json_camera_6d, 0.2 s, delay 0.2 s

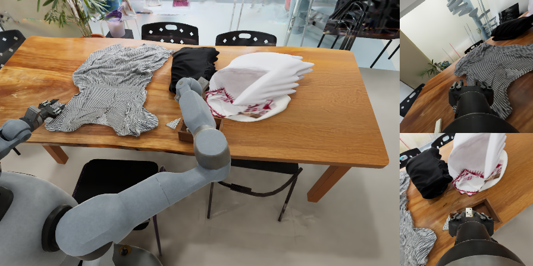R 3 -92 1220, 15 24 96, 79 56 -26, 25. L -716 -158 1287, 16 -51 85, 79 58 20, 39. Camera 1035, 0 -61 -80
{"right": {"position": [0.003, -0.092, 1.220], "rotation": [0.600, -0.793, 0.103, 0.786, 0.561, -0.260], "gripper": 0.025}, "left": {"position": [-0.716, -0.158, 1.287], "rotation": [0.592, -0.639, -0.491, 0.791, 0.579, 0.200], "gripper": 0.039}}

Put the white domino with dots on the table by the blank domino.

{"right": {"position": [-0.048, -0.113, 1.226], "rotation": [0.642, -0.764, 0.066, 0.762, 0.626, -0.167], "gripper": 0.013}, "left": {"position": [-0.683, -0.165, 1.287], "rotation": [0.643, -0.575, -0.506, 0.746, 0.619, 0.245], "gripper": 0.040}}
